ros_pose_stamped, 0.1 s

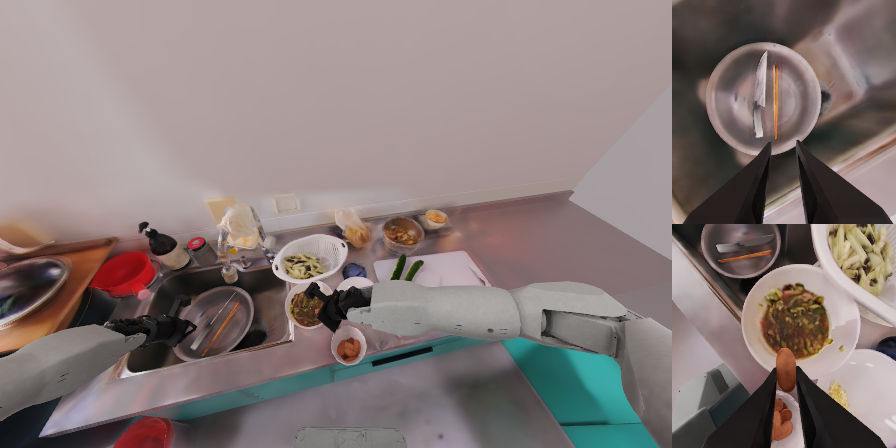R 434 105 322, 24 44 -87, 87 -49 0, 22. L 413 574 245, 41 -13 -91, -30 -95 0, 29. Base. Camera 153 61 998, 72 1 -69, 1 -100 0
right_pose: {position: {x: 0.4344, y: 0.1053, z: 0.3217}, orientation: {x: -0.835, y: -0.486, z: -0.222, w: 0.132}}
right_gripper: {position: 0.0224}
left_pose: {position: {x: 0.4131, y: 0.5737, z: 0.2453}, orientation: {x: 0.965, y: -0.146, z: 0.215, w: 0.034}}
left_gripper: {position: 0.0287}
base: {forward: 0.0000, left: 0.0000, turn_left: 0.000}

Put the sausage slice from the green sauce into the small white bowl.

right_pose: {position: {x: 0.4185, y: 0.0834, z: 0.3214}, orientation: {x: -0.836, y: -0.483, z: -0.225, w: 0.130}}
right_gripper: {position: 0.0211}
left_pose: {position: {x: 0.4130, y: 0.5736, z: 0.2452}, orientation: {x: 0.965, y: -0.147, z: 0.215, w: 0.034}}
left_gripper: {position: 0.0295}
base: {forward: 0.0000, left: 0.0000, turn_left: 0.001}
